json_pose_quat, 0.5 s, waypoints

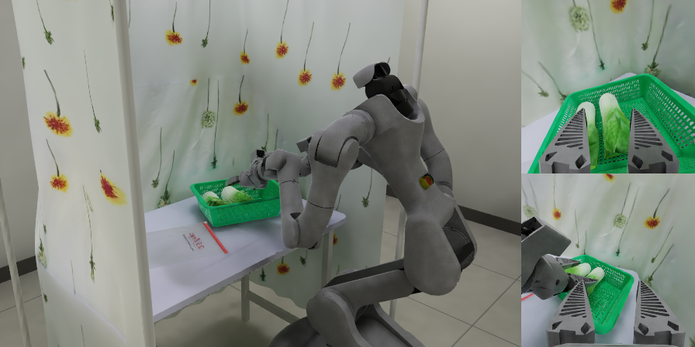R 446 -164 191, 93 -7 -37, 0 -99 17, 119. L 563 -76 125, 75 -40 -52, -59 -77 -25, 102. Camera -590 1395 857, 55 -76 -34, -81 -58 0
{"right": {"position": [0.446, -0.164, 0.191], "rotation": [0.070, 0.826, 0.046, 0.557], "gripper": 0.119}, "left": {"position": [0.563, -0.076, 0.125], "rotation": [0.048, 0.805, -0.336, 0.487], "gripper": 0.102}}

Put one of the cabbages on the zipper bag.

{"right": {"position": [0.446, -0.165, 0.191], "rotation": [0.072, 0.827, 0.045, 0.557]}, "left": {"position": [0.579, -0.095, 0.124], "rotation": [0.047, 0.801, -0.340, 0.489]}}
